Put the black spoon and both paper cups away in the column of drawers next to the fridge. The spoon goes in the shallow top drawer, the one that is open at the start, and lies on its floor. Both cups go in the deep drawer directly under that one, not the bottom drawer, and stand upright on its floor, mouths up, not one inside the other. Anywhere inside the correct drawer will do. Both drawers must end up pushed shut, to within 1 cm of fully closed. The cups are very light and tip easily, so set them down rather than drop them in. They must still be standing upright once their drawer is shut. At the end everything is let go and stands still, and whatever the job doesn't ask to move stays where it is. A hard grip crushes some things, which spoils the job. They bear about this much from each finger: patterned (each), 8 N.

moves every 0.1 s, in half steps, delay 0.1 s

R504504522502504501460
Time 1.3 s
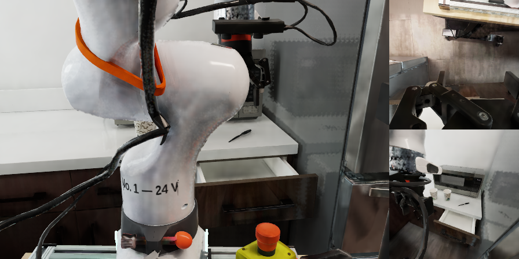C519 R526555429504597477400502492088e488447339

R508506542503508499460
R514512577505516498460
R518516604505522498460
R523522631504528500466
R524526650504530500475
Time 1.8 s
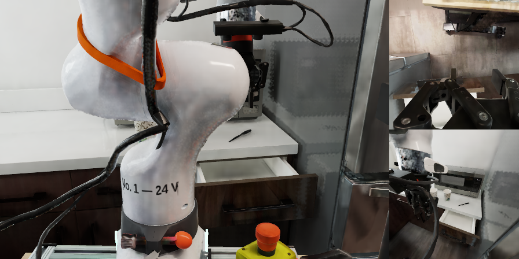C519 R528556440503598481400504500047e490445349

R528530660504532500485
R529532666505534498494
R531532667505534498500
R531532667505534498500
R530532669505534498500
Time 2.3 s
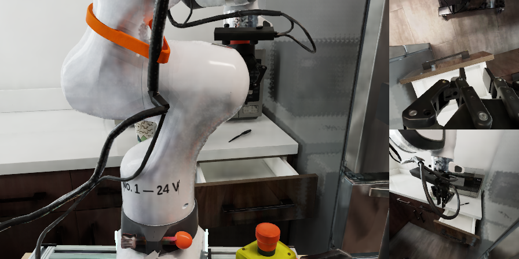C519 R533560467501599487402503520032e494444374

R530532669505534498500
R530532669507534499500
R530532669507534499500
R530532669507534499500
R529532670508534497500
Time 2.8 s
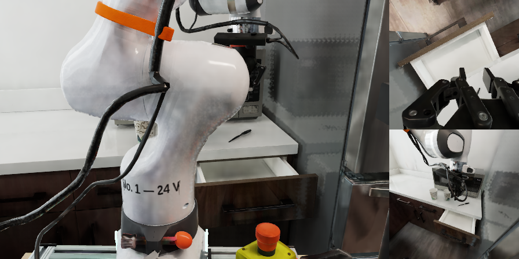C519 R538564492499600491407503538032e497449396

R529534670508534497500
R528534669507534499500
R526534660507532499500
R525532648504530500500
R520528623502526501500
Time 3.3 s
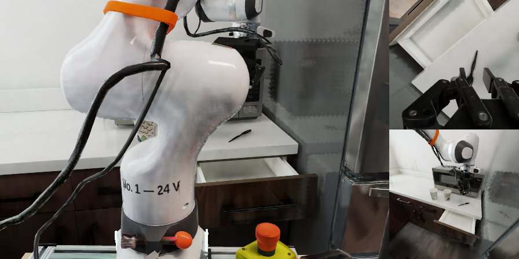C519 R543568520500600499417501555032e500461415

R517524603501522503500
R513516567499514502500
R508510538496510503500
R503506515495506504500
R500502504495504504500
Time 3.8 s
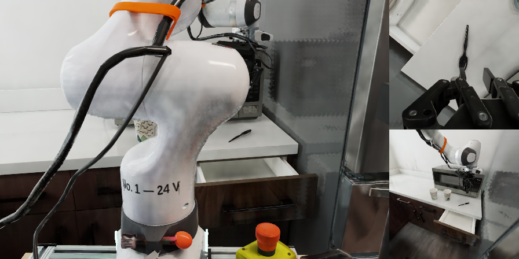C519 R546572536502600501423500563032e502472427

R498502499495504504500
R497502496495502504500
R497504496
R498504499
R498504499
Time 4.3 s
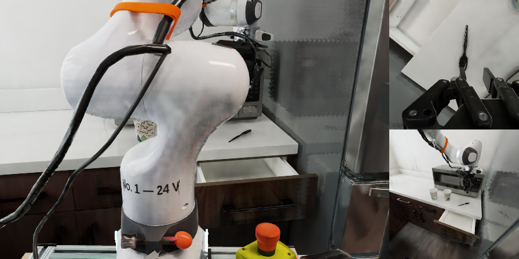C519 R546572536500600500423500564032e503474427

hold
hold
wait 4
R496514498
R496530495500502500500
R492554494
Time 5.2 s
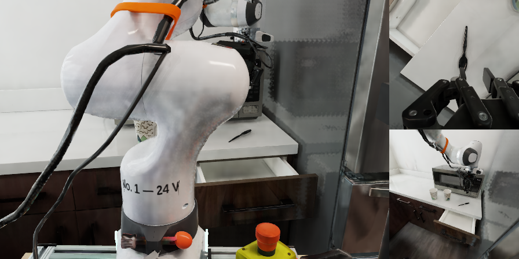C519 R545573536500600499423500564032e503475428

R490574493503506499500
R488592492503506499500
R488604492504506497500
R488608492504506497500
R489608495506506496500
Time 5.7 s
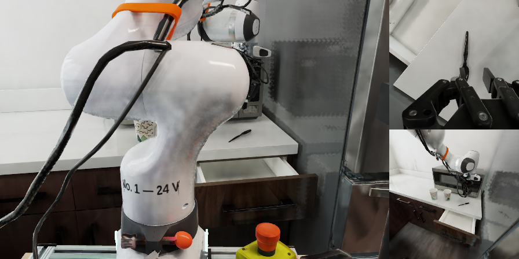C519 R543588534498600497425500566032e503479431

R493598496506504496500
R495590497506504496500
R498574499504502497500
R500562500
R502548501505502496500
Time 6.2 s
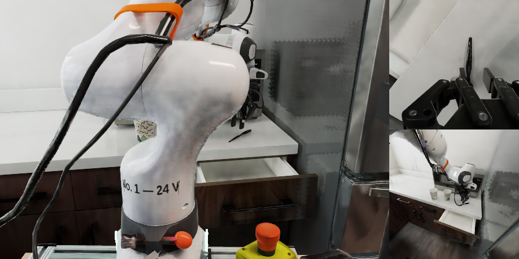C519 R542604533498600497426500567032e504484435

R504538505506502496500
R504528506506500496500
R504520506506500496500
R504516506506500496500
R504514505505500498500
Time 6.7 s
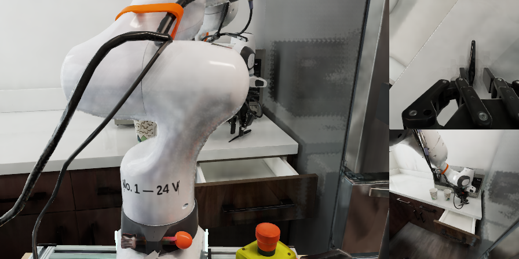C519 R542609533499600498426501568032e504487436

R504514505
R506516505
R506516505506500496500
R505518507506500496500
R505514507506500496500
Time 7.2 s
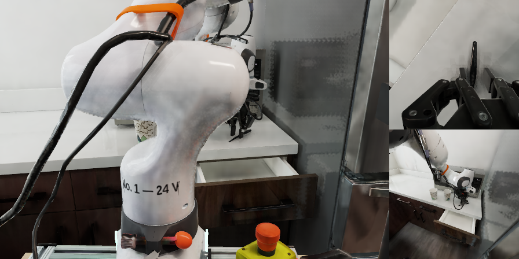C519 R542611533498600498427500568032e504488436

R504510506
R504506506
R504504506
R503504504
R501504498
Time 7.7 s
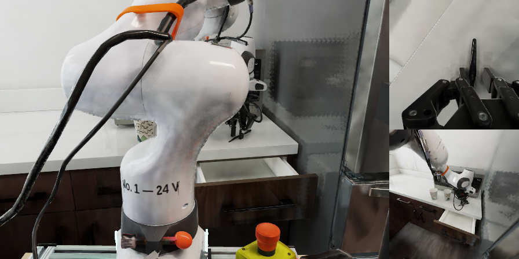C519 R542612534499600500427500568032e504488437

R500504496
R498502495
R498502495
R498502495
R497498496498498499469
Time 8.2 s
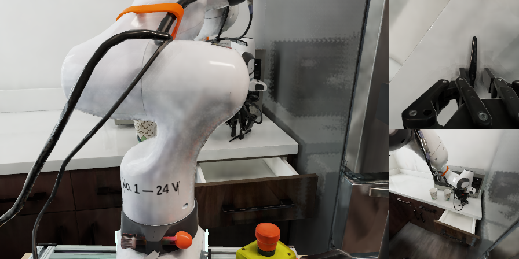C519 R542612534500600501427499568032e504489437

R498496499498498499469
R498496499498498499471
R498498499498498499481
R498498499498498499490
R498498499498498499491
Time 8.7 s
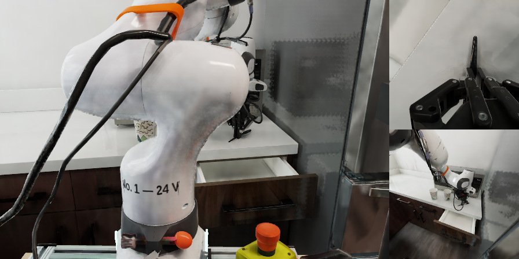C519 R542612534500600501427499568010e504488436

R499478497498498499491
R499460497
R507444472
R515430445
R529442400
R540458365
R546474341
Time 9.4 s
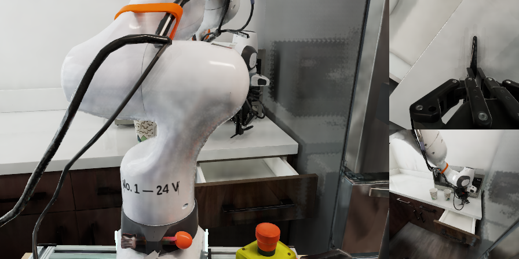C519 R546606528500600501427499568010e505481432

R545484330
R540486336
R533484348
R525480373
R518478395
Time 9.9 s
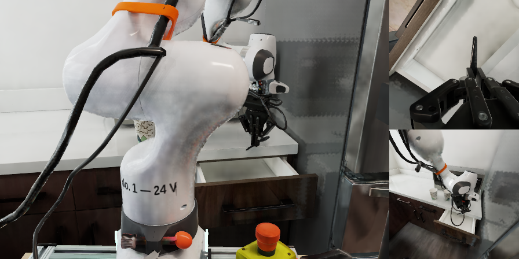C519 R554608503500600499427501568010e507470424

R510476433
R503476463
R499476484
R500478496
R503480499
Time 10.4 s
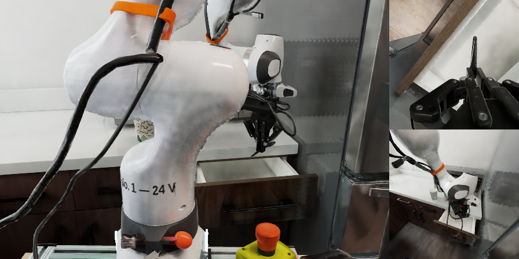C519 R555607493500600499427501568010e507465418

R503484499
R503488499
R502494496
hold
hold
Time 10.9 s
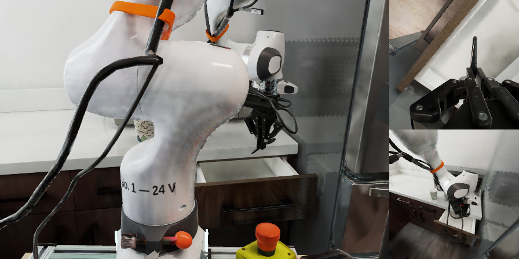C519 R556605493500600500426500568010e507464417

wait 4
R501522503
R501540503
R503570504
R504594505
R504614509
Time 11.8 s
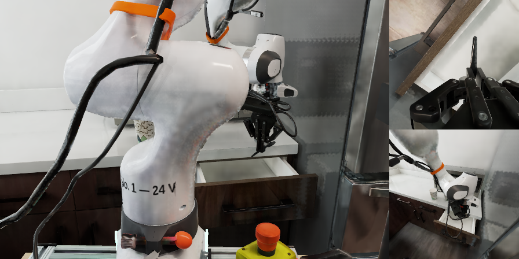C519 R555610491500600500426500568010e507466419

R503626515
R503630524
R508630533
R509626539
R508622540
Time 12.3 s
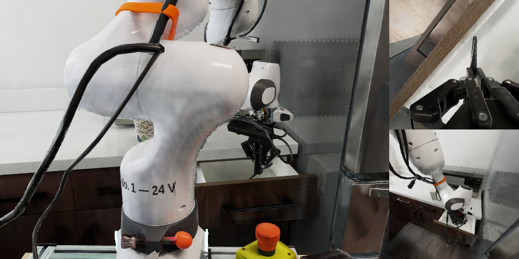C519 R554628490501600498426502567010e510476427

R508610540
R507598539
R506580537
R505568534
R503548529504502505490
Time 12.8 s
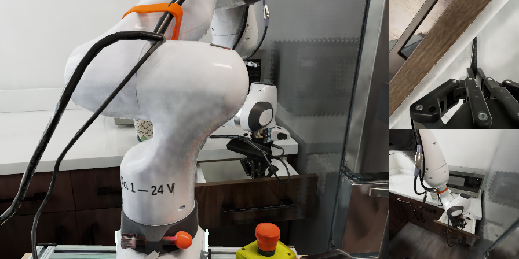C519 R555644493501600498426502567010e513488434

R503534524504502505490
R502524521504502505490
R502520519
R500518518
R500518513
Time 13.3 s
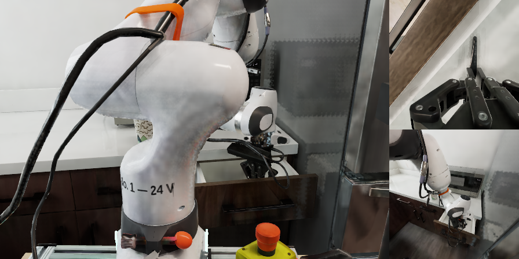C519 R555646495500600499426501567010e514492435

R503514508
R502510505
R501504503
hold
R498496499
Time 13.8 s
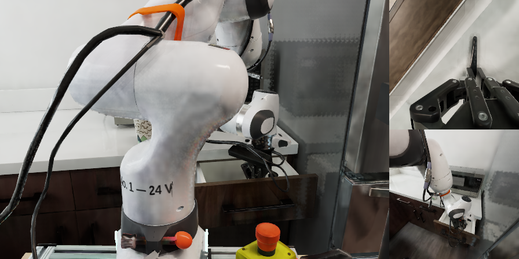C519 R555649497499600500426499568010e516494436

R498496499
R499496497
R499496497
R497496496
R497496496
R497496496
R497496496
R497496496
R497496496
R497496496
R500496496
R500496496
R500496496
R500496496
R500496496498500499525
R502498496498500499525
R501498498498500499525
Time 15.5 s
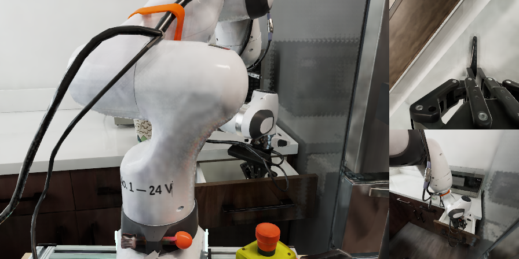C519 R555648497499600500426499568019e516494436

R501500498500500500516
R501500498500500500507
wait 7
R502478496
R502456492
R503422486
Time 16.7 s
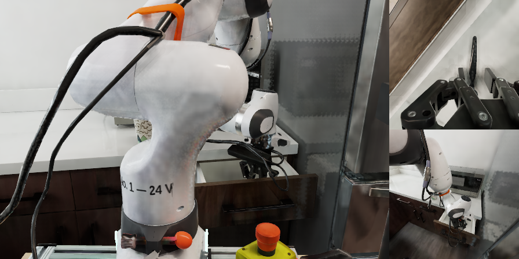C519 R555647496500600500426500568036e515491434

R501396480
R499380475
R494372468
R489364465494498504500
R487360464494498504500
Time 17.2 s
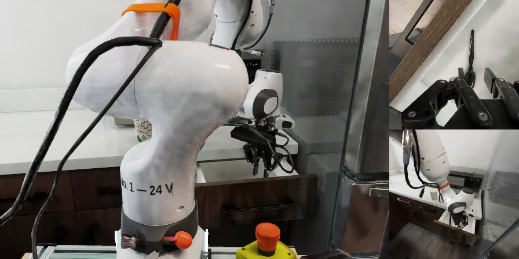C519 R557628495501600502427499568036e513478427

R476384442492514512500
R467410420491530518500
R461448401490542524500
R458474393492550529500
R457490392493554530500
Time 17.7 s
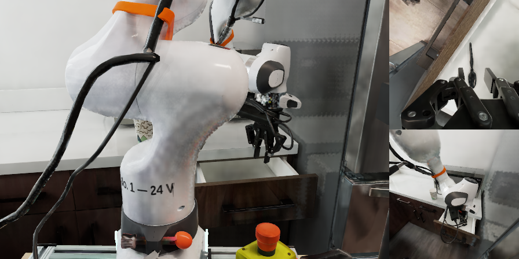C519 R554612483492600499439496579036e510465417

R457494397492554532500
R456492403492554532500
R455488409494556533500
R457500413500556531500
R461512415504556531500
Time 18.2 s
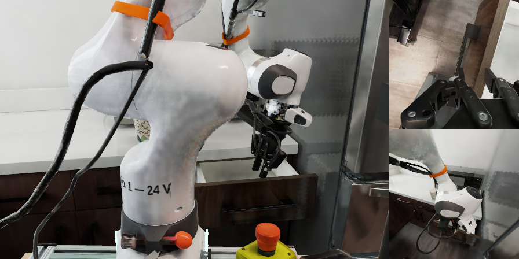C519 R548614462475597501471492595036e513460410

R474552433513544527500
R490588450520532522500
R509620473527522514500
R523646485528514507500
R528652499527510505500
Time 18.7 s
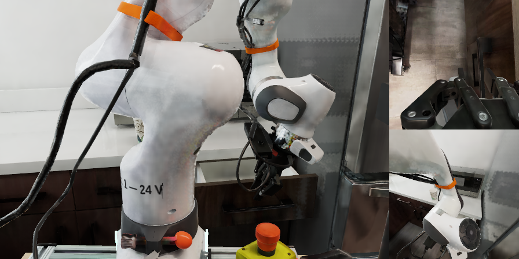C519 R544627448464592518495479598036e522464408

R531646514525508504500
R529620540521506502500
R528594559518506500500
R523562561513504500500
R519538555510502498500
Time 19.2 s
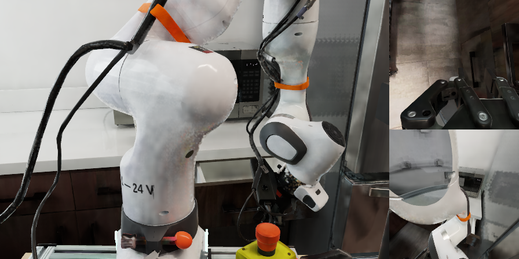C519 R545645447463588528499469595036e536478412

R518524543507502499500
R517516536505502498500
R516514531
R515514528
R511514522
